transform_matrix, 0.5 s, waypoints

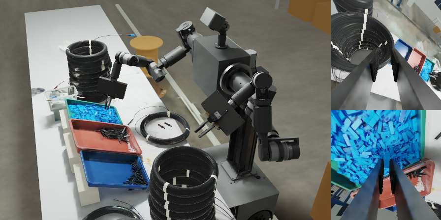R 566 -232 132, 36 21 -91, -87 44 -24, 8. L 335 491 419, 77 -3 -64, 32 -84 43, 18. Camera 830 1476 1274, -28 -78 -56, -94 34 0
right matrix: -0.347 -0.866 0.361 0.566 -0.875 0.437 0.207 -0.232 -0.337 -0.245 -0.909 0.132; gripper: 0.008
left matrix: 0.551 0.322 0.770 0.335 0.535 -0.844 -0.030 0.491 0.640 0.429 -0.637 0.419; gripper: 0.018

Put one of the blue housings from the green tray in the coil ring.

right matrix: -0.171 -0.979 0.114 0.362 -0.895 0.202 0.398 -0.070 -0.412 -0.034 -0.910 0.077; gripper: 0.003
left matrix: 0.552 0.315 0.772 0.335 0.533 -0.845 -0.037 0.491 0.641 0.432 -0.635 0.419; gripper: 0.017
